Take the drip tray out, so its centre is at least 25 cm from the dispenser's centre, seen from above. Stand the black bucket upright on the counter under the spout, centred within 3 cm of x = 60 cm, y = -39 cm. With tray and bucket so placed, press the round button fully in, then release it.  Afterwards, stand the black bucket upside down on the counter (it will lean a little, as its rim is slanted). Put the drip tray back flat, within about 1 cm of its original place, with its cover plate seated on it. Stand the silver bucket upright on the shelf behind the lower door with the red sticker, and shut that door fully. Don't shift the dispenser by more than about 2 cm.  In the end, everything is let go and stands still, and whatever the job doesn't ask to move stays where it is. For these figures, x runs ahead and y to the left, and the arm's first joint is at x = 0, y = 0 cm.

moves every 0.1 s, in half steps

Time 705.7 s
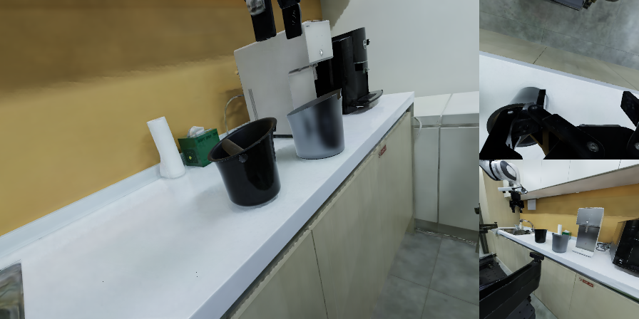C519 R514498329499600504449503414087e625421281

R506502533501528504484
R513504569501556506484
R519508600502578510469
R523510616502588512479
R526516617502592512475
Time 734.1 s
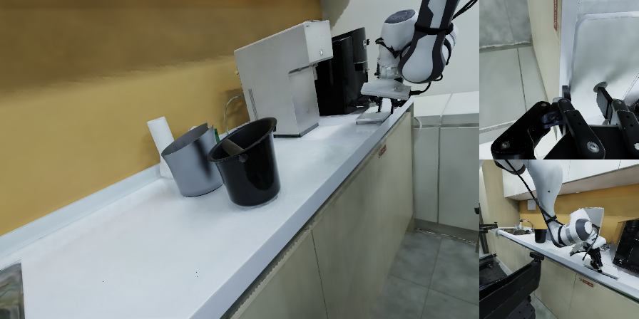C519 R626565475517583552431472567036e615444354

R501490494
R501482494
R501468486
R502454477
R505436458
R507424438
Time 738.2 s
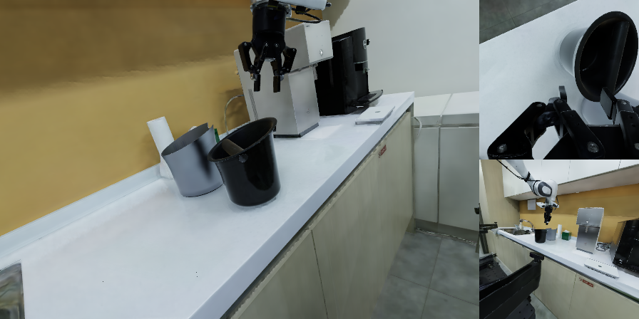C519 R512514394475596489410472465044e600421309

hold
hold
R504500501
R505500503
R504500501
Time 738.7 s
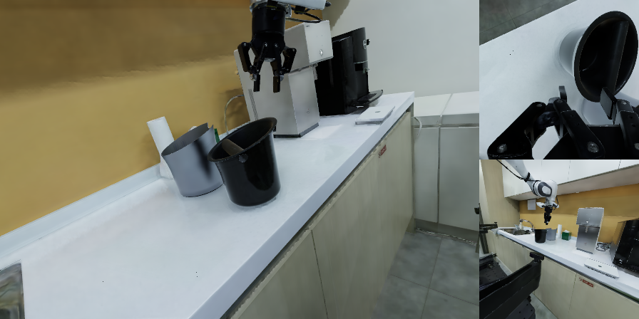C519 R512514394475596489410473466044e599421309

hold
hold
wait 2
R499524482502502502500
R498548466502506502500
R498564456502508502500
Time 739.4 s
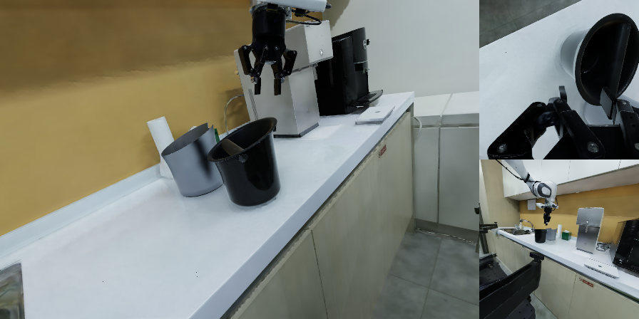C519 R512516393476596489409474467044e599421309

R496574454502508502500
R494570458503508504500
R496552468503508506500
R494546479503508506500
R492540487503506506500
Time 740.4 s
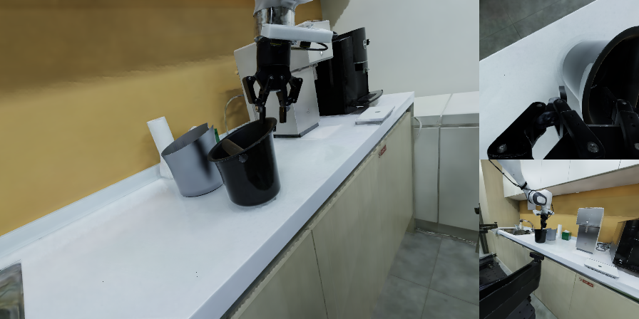C519 R511532385477597491408475469044e598422309

R487530498501504506500
R487530498501504506500
R487528496501504506500
R489522496503504506500
R491516498503502506500
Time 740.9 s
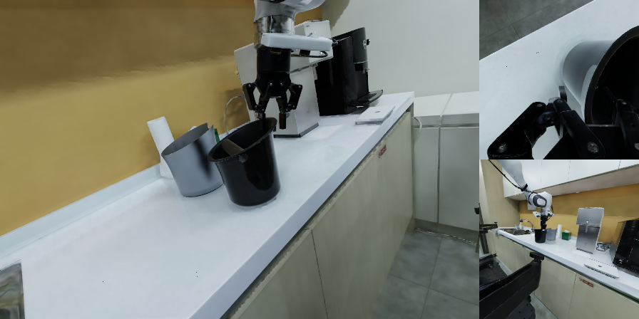C519 R510535385477597490408475470044e597422311

R491512498
R493510497
R494510499
R494510499
R495508497
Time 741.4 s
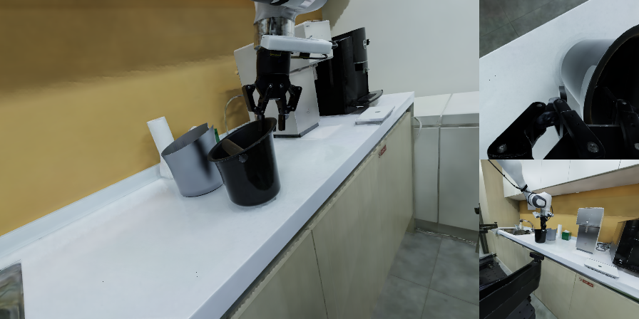C519 R509536385476597491408474470044e597422311

R498506498
hold
hold
hold
R502498502
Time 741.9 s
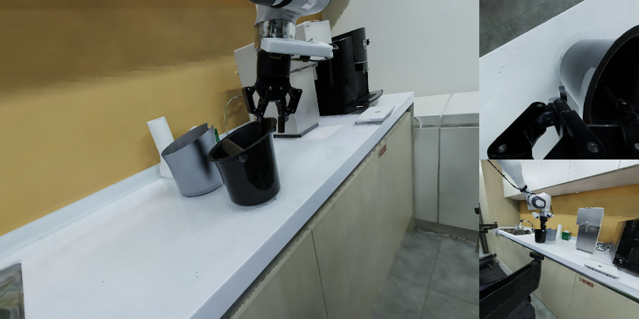C519 R509537385474596492408473471044e597422311

R502498502
R502498502
hold
hold
hold
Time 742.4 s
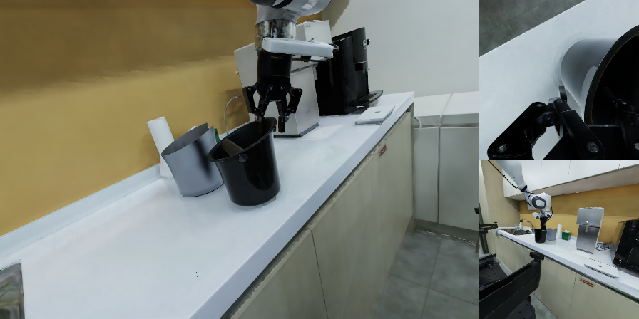C519 R509537385474596492408473470044e597422311

hold
R500498500500500498460
R502498500500502498460
R502498500500502498460
R502500500500502498468
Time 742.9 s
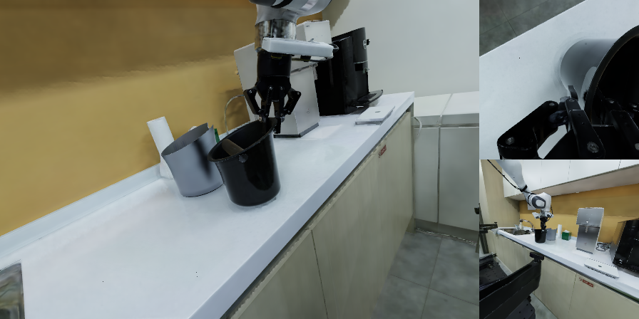C519 R509537385474596492408473470022e597422311

R502500500500502498478
R502500500500502498487
R502500500500502498489
R502500500500502498489
R522466510500510500489
R542434521500518500490
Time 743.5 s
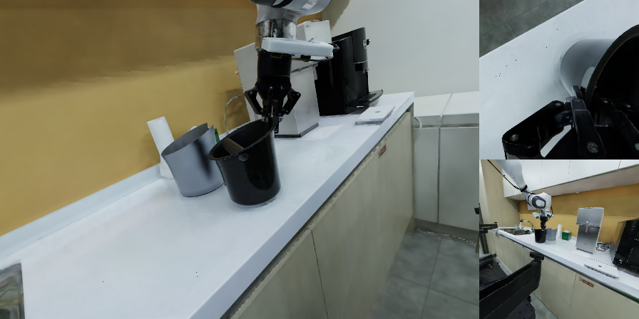C519 R509536385474596492408473471011e597422311

R566434537500530500490
R578442549500540502490
R566460539498536502490
R566478537498536502490
R566486537496538503490
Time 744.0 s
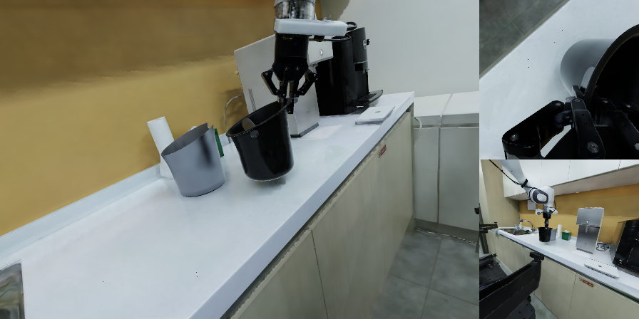C519 R523529395474597498404474492011e601421305

R559488534499536504490
R564486539499538504490
R567486545501540504490
R563486545503538504490
R566486551505538503490
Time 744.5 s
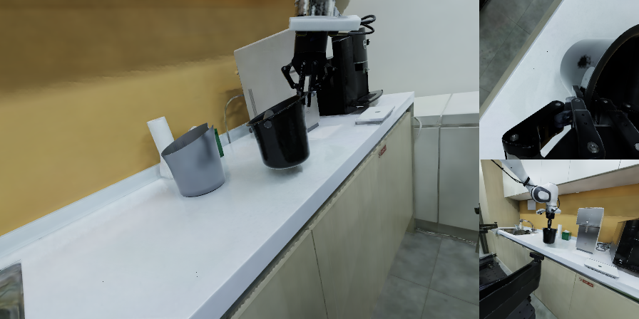C519 R536529403475597501404475515011e603420305

R569488554505538503490
R571488556505538503490
R576488557505538503490
R576488559504538501490
R576488559506538501490
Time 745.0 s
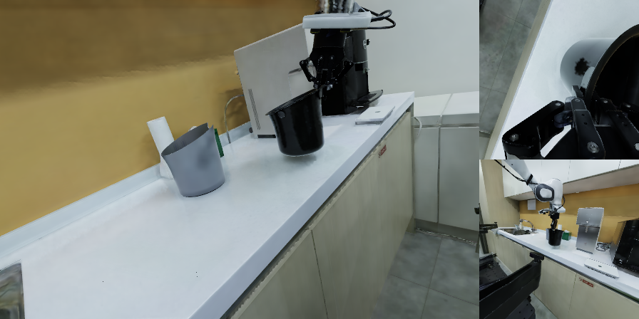C519 R550528413475596507411474537011e605420305

R576490561506538499490
R579492563506538499490
R579494565504538499490
R554496551504528499490
R553498555504526499490
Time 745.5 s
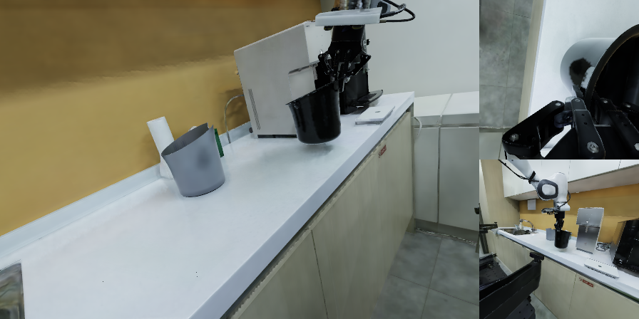C519 R564528421478597513421474556011e606420306

R552498564504528499490
R562496574504534499490
R547496565504526501490
R544498575504526501490
R542500584504528501490
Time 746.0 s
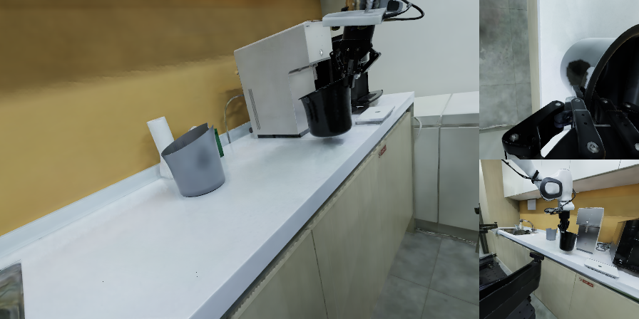C519 R575528429481597517432474569011e607421310

R546502597504532499490
R533502581504524499490
R529506588502524500490
R523508591502524500490
R522508596504526499490
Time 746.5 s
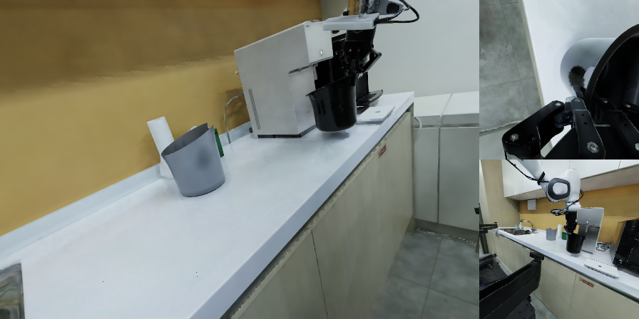C519 R581529439484597520443475578011e608422317

R518508586504522499490
R512516575504514499490
R507522562504508499490
R504524554
R503522548
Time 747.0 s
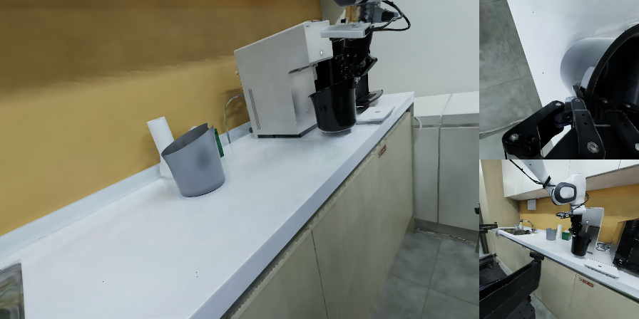C519 R584532448486597521450475583011e609425326

R502514542
R501512536
R502512530
R501512526
R500514524
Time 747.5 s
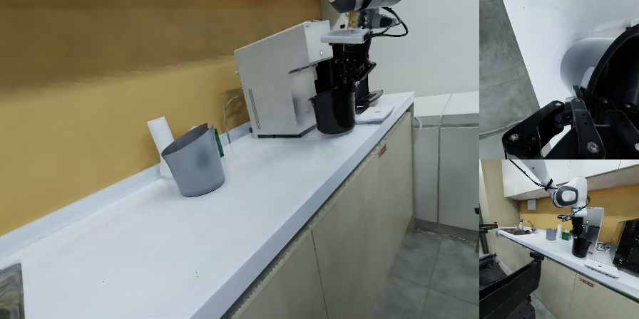C519 R584535450486597521451475583011e609426329

R500516522
R500512522
R500508520
R499506518
R499506518
R499506518
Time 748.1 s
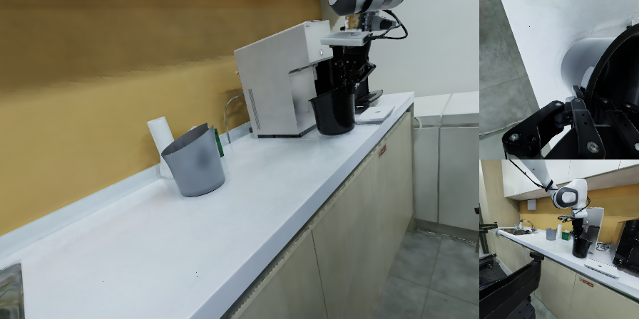C519 R584536451486597521451475583011e609427330

R499506518
R499504516
R498504513
R499504506
R498504502
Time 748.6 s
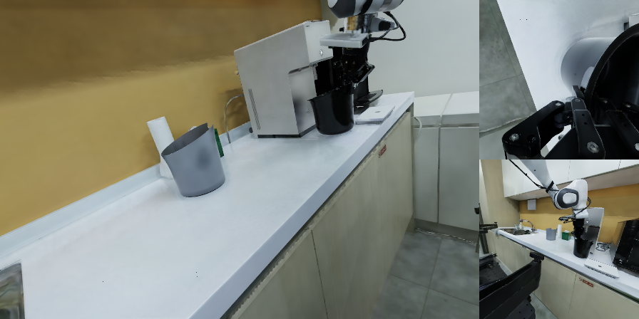C519 R584536453487596523451473583011e609427331

R500504500
R500504498
R500504498
R500504498
R500504498
R500504498
R500504498
R500504498
R500504498
R500504498
R500504498
R500504498
R500504498
R500504498500500500529
R500502498500500500529
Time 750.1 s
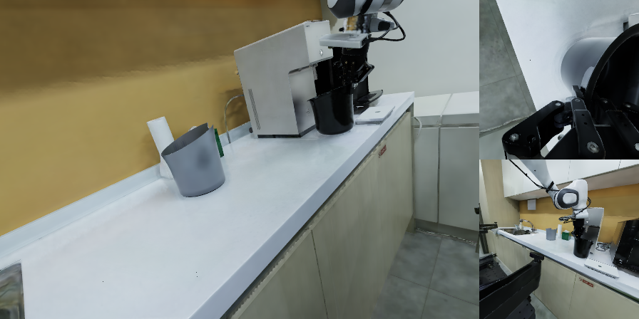C519 R584537454487596523451473583016e609427331

R500502498500500500528
R502498498500500500519
R502490498500500500510
R502486500
R507438493505500503500
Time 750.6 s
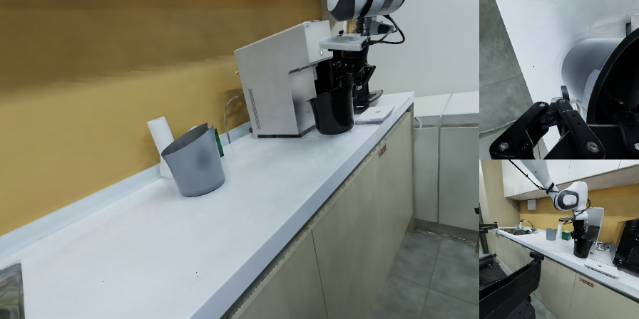C519 R584538454487597522451474583040e608428332

R513392483509500504500
R509372492521500514490
R503372495529500523490
R498398500536496528483
R501424508542494529492
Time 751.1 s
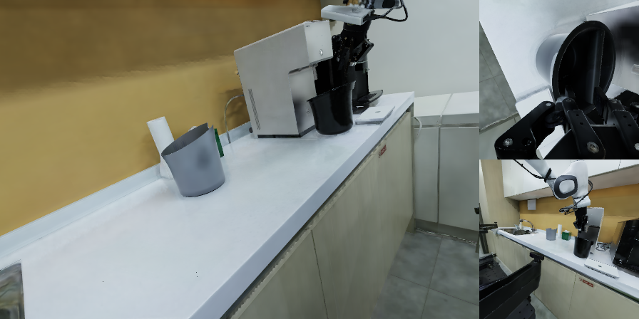C519 R584517458476589539457455578024e609424322

R499438516546494528483
R498440521546494526490
R493436526547496524481
R487430527547498522489
R479442528542498517490
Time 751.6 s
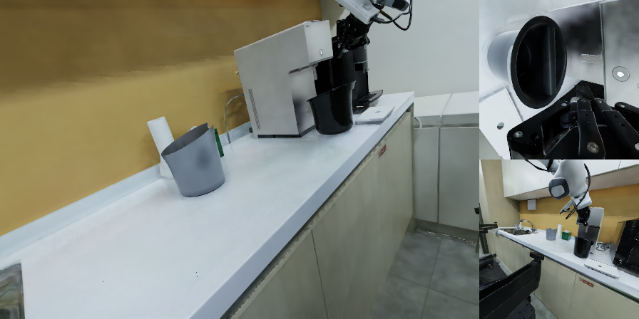C519 R583505465462569562468427561000e608423319

R471456532537498513500
R474470525528496507500
R473482527517496503500
R473492531510496498500
R477496531506498499500
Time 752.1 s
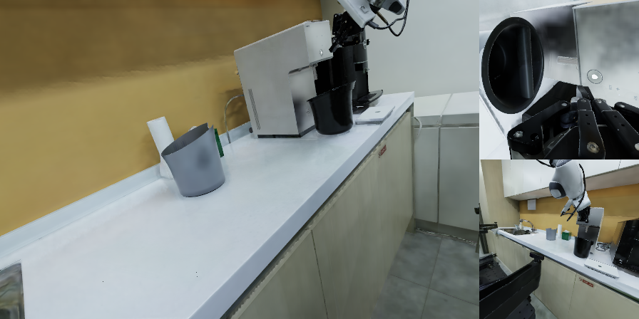C519 R580500468458559569471419552000e608423319

R475500531
R477502529
R478502526
R478502526
R478500524
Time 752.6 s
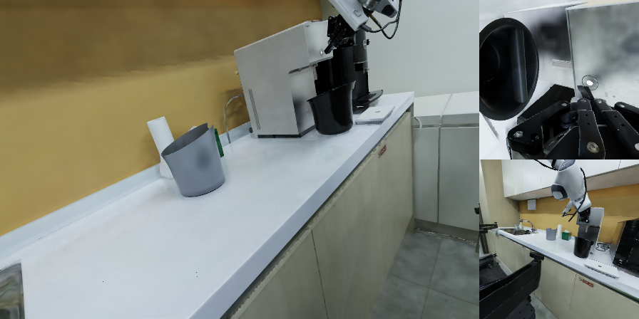C519 R576500471458558570471419551000e607424322

R478500524
R482500522
R485500519
R488500514
R488500514
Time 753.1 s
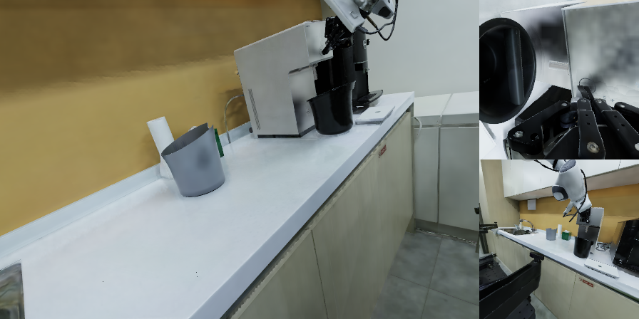C519 R575501473458558570471419550000e607424323

R488500512
R488500512
R488498512
R488498512
R486498513
R498498500
R510498490
R525500471502498500514
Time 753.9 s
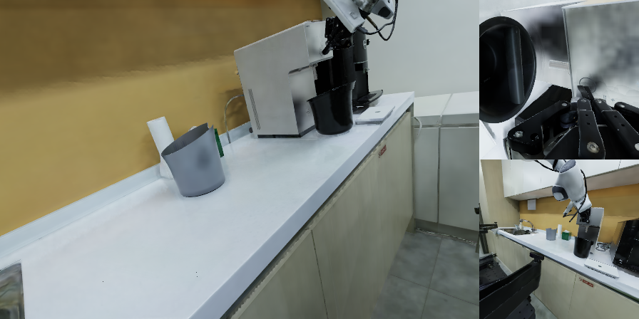C519 R576501473459558570471419550001e607424323

R540502452502498500507
R545520433489498494513
R540536419474496491500
R527548414463496485514
R517556414456498482507
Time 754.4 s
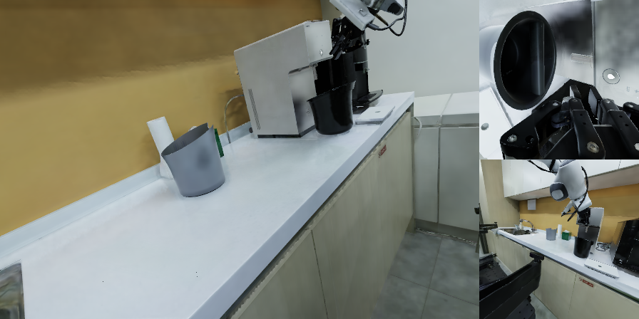C519 R581506467464568564465427558019e608423321

R514560420454500480513
R515562426451502479507
R522556431451504479513
R529552436451506477507
R531550439453508476514
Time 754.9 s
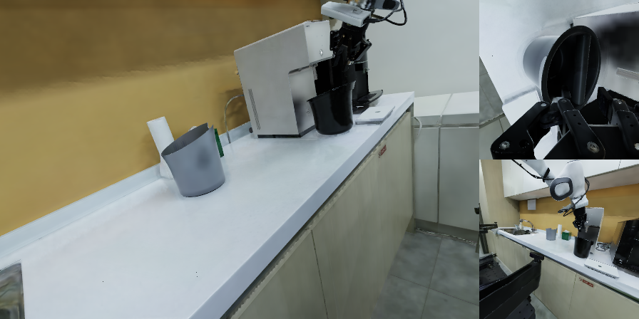C519 R581516457476587542455451575037e608423320

R530548444453508476509
R525554459462506483508
R518562474469504487500
R512564488479502494500
R507562495485502497500
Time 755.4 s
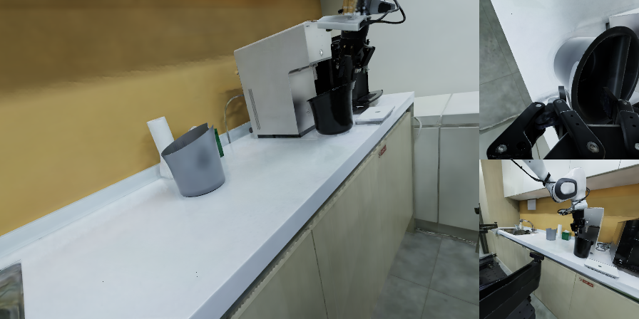C519 R583526453486595527453470583046e608425324

R504552497489502498500
R506534497492502499500
R506524499
R506520499
R506520499
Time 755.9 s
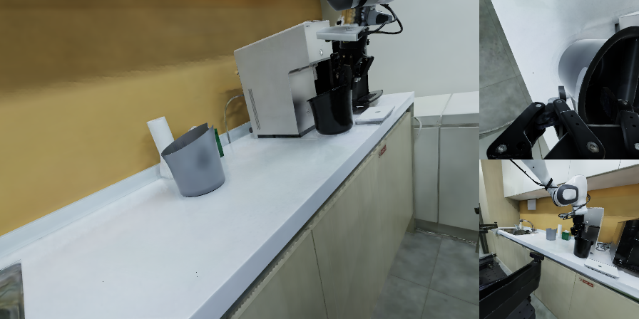C519 R583532453487596524453472584046e608426329

R506522499
R506522499
R506522499
R506518499
R508512497
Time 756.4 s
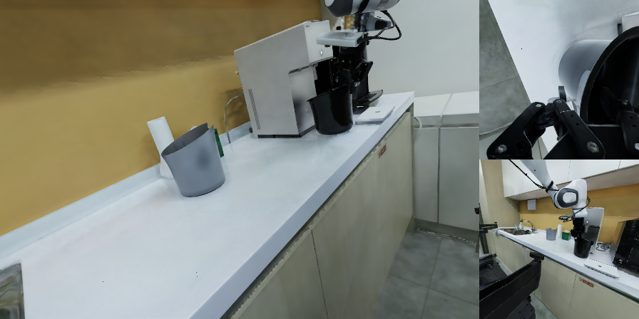C519 R582535454486596524453473584046e608427331

R508508497
R509504494
R509504494
R509504494
R509504494
R505504493
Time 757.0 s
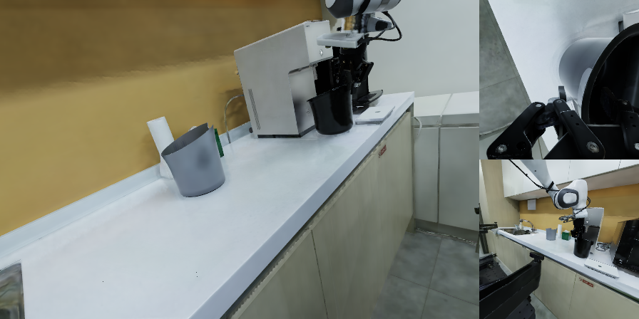C519 R583536454487596524454473584046e608428331

R503502493
R501502492
R501500492
R501500494
R501500494
R501500494
R501500494
R501500494
R499498496
R499498496
R500496498
R500496498
R500496498
R500496498
R500496498
hold
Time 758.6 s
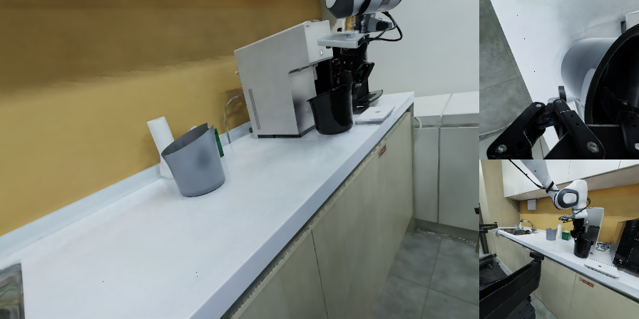C519 R583536454487596523454474585046e608428331

hold
hold
hold
hold
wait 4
R500500500500500500460
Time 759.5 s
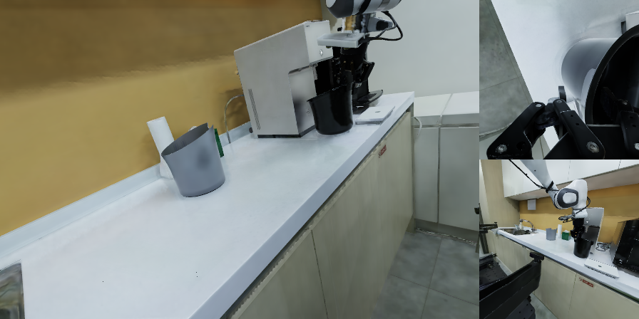C519 R583536453487596523454474585044e608427331

R500500500500500500460
R500502500500500500460
R500502500500500500467
R500502500500500500476
R500502500500500500486
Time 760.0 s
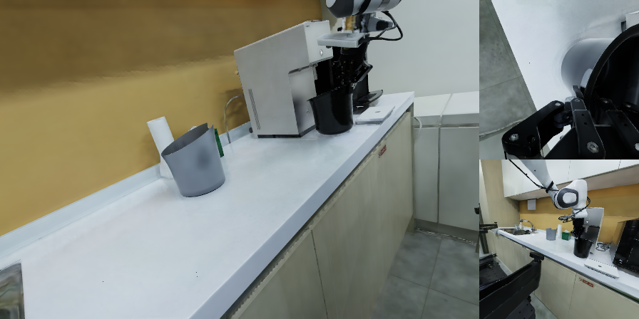C519 R583536453487596523454474585012e608427331

R500502500500500500488
R500502500500500500488
R500472476496506499488
R499442449491512498490
R495434430484524499490
R496430421479534498490
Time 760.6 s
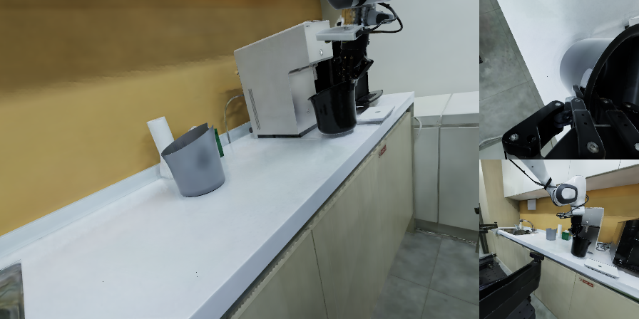C519 R583533448487597518459478588012e608426327

R498438423475540498490
R501448427476542500490
R502456433474544503490
R502460436472544505490
R498462443471544507490
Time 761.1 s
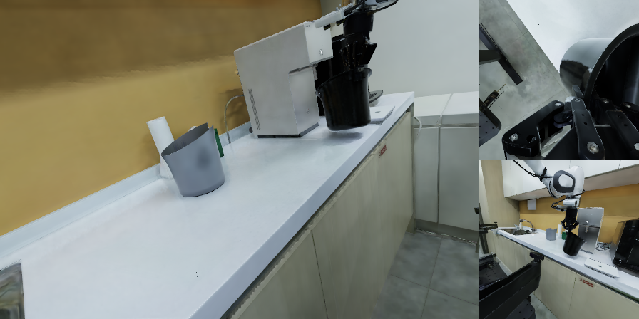C519 R582525432489599501486498599012e608423318

R489464451471542509490
R483464461472542511490
R476462470470542512490
R474464478468542512490
R471464487468540514490
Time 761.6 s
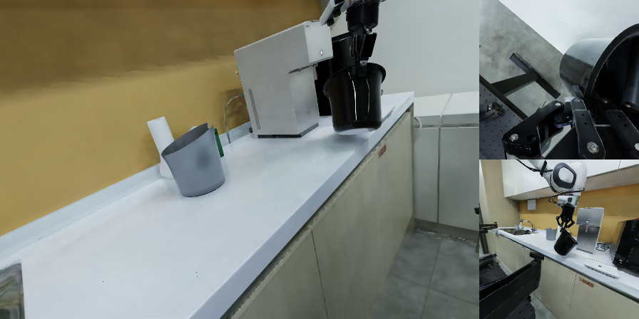C519 R580521420482597484513519597012e609422317

R469468496468540514490
R468474502466540514490
R465480509466540516490
R464482513464540517490
R462484515465540521490
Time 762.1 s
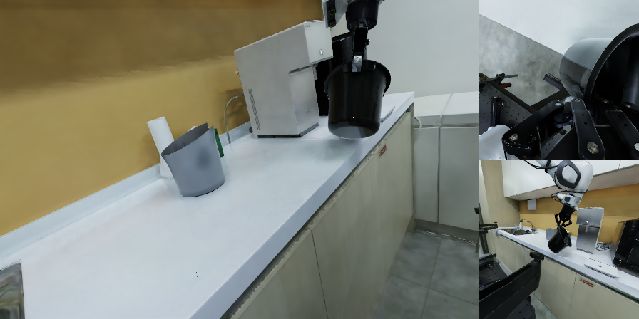C519 R574519415468590470534541585012e609423320

R462484515465540521490
R462486515468540524490
R460486516468540524490
R460488514471538528490
R459488512471538530490
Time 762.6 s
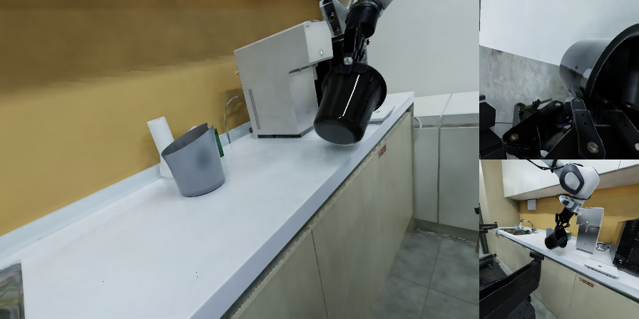C519 R566518413448577463545562564012e610425325

R459492510473540531490
R458496506473540531490
R460498501476540533490
R459500499478542535490
R460502501480542536490
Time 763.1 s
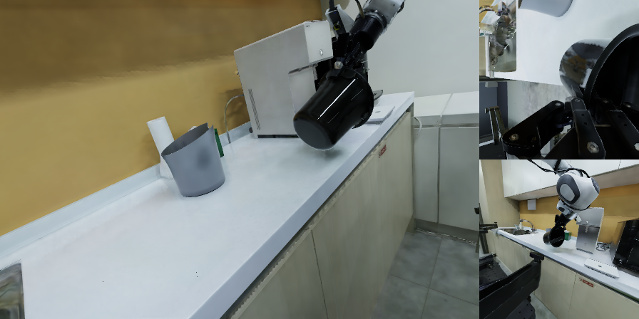C519 R558518411426558466543580542012e611425326

R462506503482544536490
R462508503486544535490
R462508503488544535490
R464506501492544534490
R465504498496544535490
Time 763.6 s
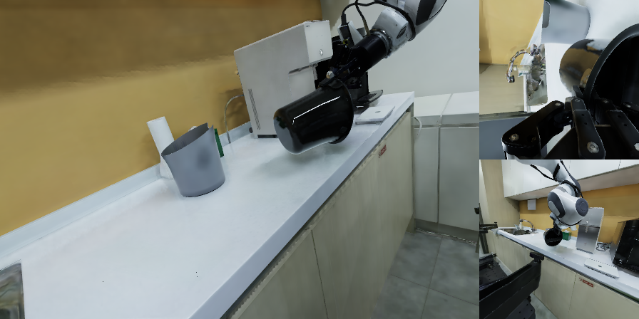C519 R549522410408535482531593519012e611425326

R465504498498544535490
R463506497500544535490
R461508497500544533490
R461508497500544533490
R461508499500544533490
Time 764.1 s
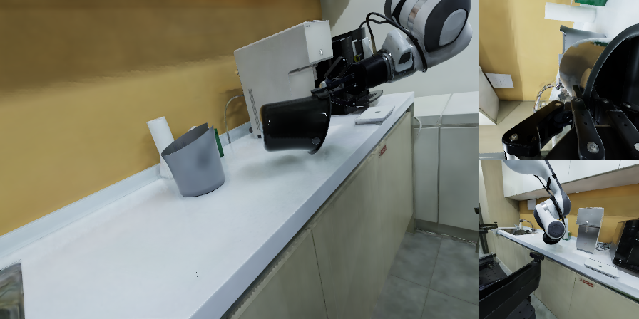C519 R541525407401512506512599508012e610425325

R459508499502544532490
R460510501502544534490
R460508501505542536490
R460512503507542537490
R462516505509542537490
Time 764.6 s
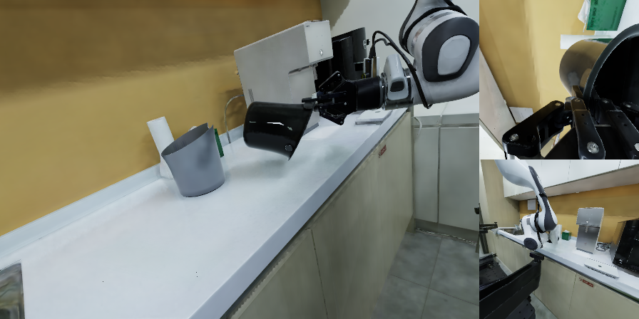C519 R533528405406492533493600504012e607426328

R469524508510536531490
R477528508509530525490
R484526511510522519490
R489514516508516513490
R493508518510510508490
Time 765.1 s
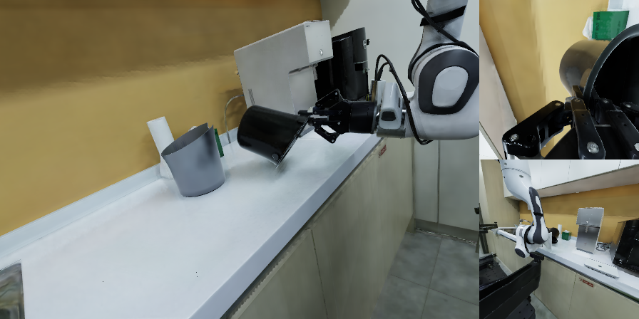C519 R530534404413482546483598506012e604431338

R493504520509506506490
R493502520509504504490
R493504520509504504490
R492506522509504504490
R492506522509504504490
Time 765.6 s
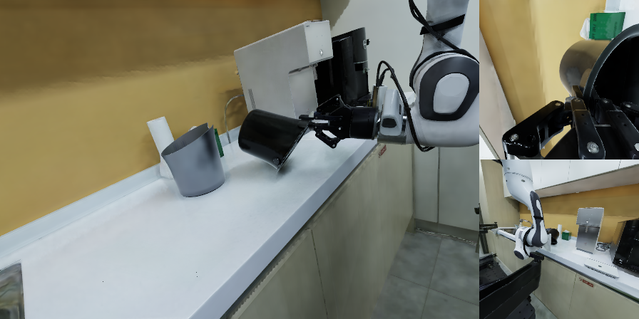C519 R530537403414481548482598507012e604434341

R494502523509502504490
R494500523509502504490
R494500521509502502490
R495500519509502502490
R495500519509502502490
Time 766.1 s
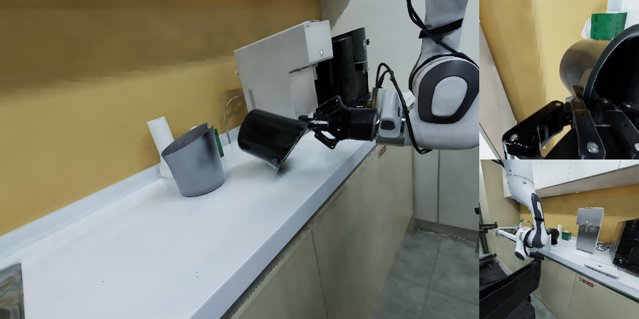C519 R530537404414480548481598508012e604435343

R495500519507502503490
R497498517507502503490
R498498513
R499498506
R500496502
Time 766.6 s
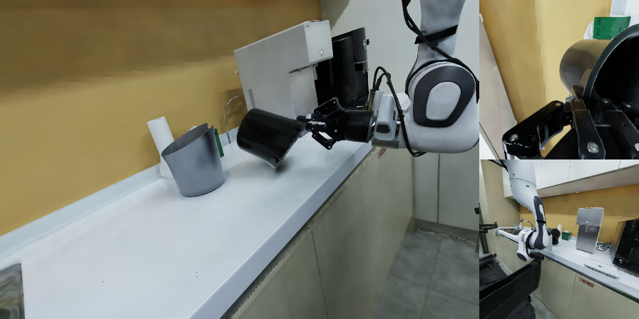C519 R529538406415478548481597511012e603437345

R502496500
R502496498
R502496498
R499496496
R497496494
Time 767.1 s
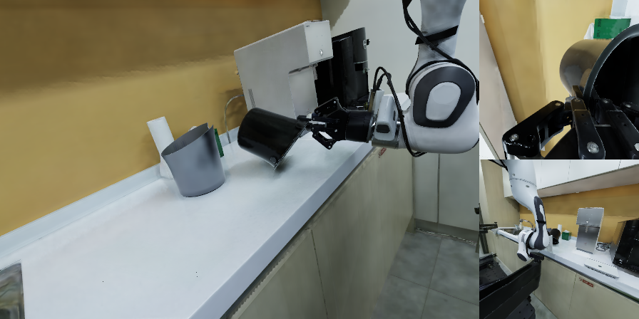C519 R529537406415477548480597511012e604437345

R512506488495498493514
R527518481492498487500
R540530474488500480515
R551542468485500472507
R555554465481500465508
